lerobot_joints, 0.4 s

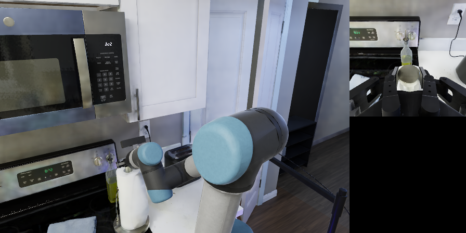R joints -225 -99 141 -188 -95 4, 263 423 361, 65 52 -55, 63 -78 0, 34. Camera -578 116 889, 93 12 -34, 12 -99 0
{"j1.pos": -224.7, "j2.pos": -99.0, "j3.pos": 140.8, "j4.pos": -188.4, "j5.pos": -95.4, "j6.pos": 3.7, "grip.pos": 40}

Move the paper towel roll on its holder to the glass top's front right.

{"j1.pos": -214.7, "j2.pos": -98.3, "j3.pos": 143.4, "j4.pos": -190.9, "j5.pos": -103.3, "j6.pos": 9.1, "grip.pos": 0}
